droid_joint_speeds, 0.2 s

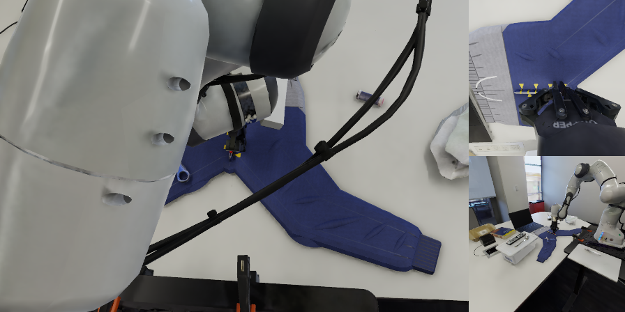R joints -28 53 15 -116 -45 163 -62, 527 -60 30, 0 0 -100, -100 5 0, 12. Camera 4 -199 850, 51 16 -85, 9 -99 -13

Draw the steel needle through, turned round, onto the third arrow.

[0.02, 0.05, -0.02, 0.03, -0.02, 0.02, 0.02, 0.87]
